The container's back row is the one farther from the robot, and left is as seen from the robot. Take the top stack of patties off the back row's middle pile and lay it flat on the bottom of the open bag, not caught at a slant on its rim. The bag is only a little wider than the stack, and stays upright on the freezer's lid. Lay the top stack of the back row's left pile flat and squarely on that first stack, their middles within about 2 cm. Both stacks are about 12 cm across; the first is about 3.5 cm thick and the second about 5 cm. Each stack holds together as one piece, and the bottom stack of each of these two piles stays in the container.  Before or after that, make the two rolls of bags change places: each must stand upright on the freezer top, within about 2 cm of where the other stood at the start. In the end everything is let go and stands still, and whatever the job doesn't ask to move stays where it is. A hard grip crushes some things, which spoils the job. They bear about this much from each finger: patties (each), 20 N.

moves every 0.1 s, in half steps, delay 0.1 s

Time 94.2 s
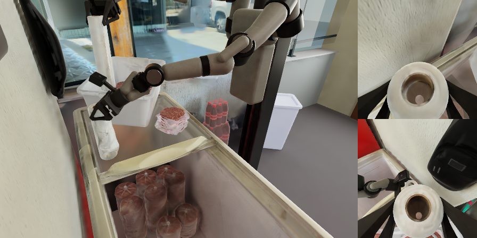C530 R427517440480557420403501525058e506489532 L424587406417555506508500600067e546534419

L487492507
L488492505
L493498501
L495498502
L495500502
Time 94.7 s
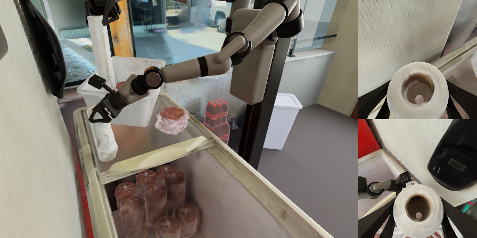C530 R427517440480557420403501525058e506489532 L423588407416554507508500600067e544534422

L496504500
L496506503
L497504501
hold
hold
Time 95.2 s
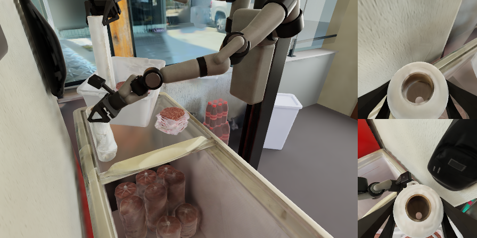C530 R427517440480557420403501525058e506489532 L422588407416553507508501600067e543534423

hold
L500502500502500501524
L499502502502500501524
L500502500500500500517
hold
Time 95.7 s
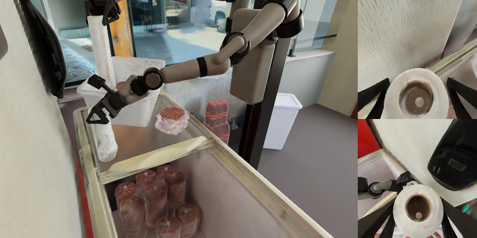C530 R427517440480557420403501525058e506489532 L422588407415553507509501600087e543534423

hold
L502504501
L502504501
L538480497
L577458490
L590462465
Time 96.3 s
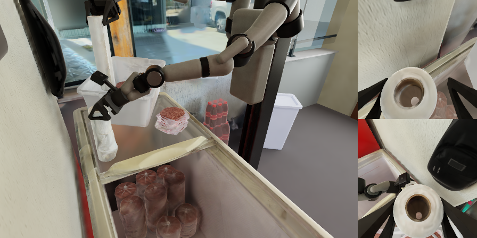C530 R427517440480557420403501525058e506489532 L425584412415552510511499599089e548534417

L580474444496492498500
L575484464497494496500
L572490478
L575496473
L577504463
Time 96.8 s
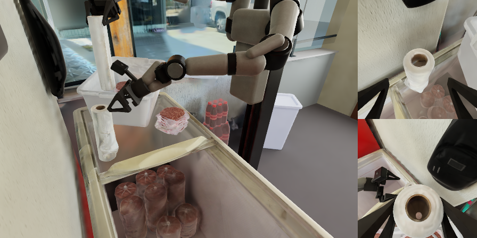C530 R427517440480557420403501525058e506489532 L444576406415552509510499600089e567531400

L576504465
L575500471
L568498472
L547502479
L538504483
